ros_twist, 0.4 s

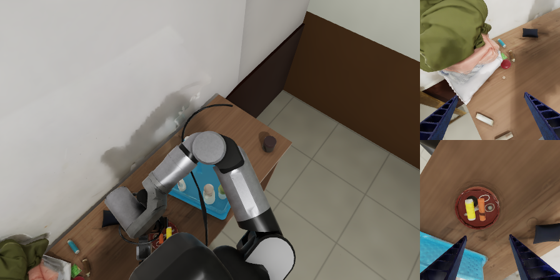R 318 -43 115, 1 0 -100, 65 76 0, 69. L 245 402 204, 73 -35 -59, -43 -90 0, 103. Camera 25 -61 1063, 37 -34 -87, -70 -71 -2

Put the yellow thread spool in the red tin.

finished: true
